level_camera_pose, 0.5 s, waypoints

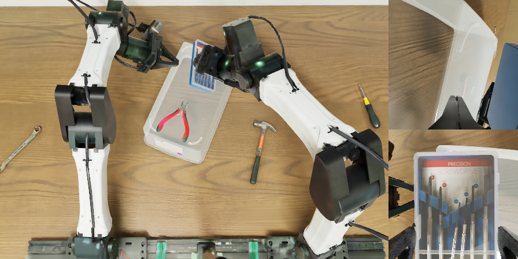R 38 736 424, -46 76 46, 83 55 -7, 69. L -51 784 465, 86 51 -2, 51 -86 1, 0. Camera 898, 0 95 32, 100 0 0
R510684356454576546583555493069 L487696366586551498551414501000

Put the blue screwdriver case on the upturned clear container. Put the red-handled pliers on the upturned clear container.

R505691357490588546599513496065 L488696366586551498551414501000
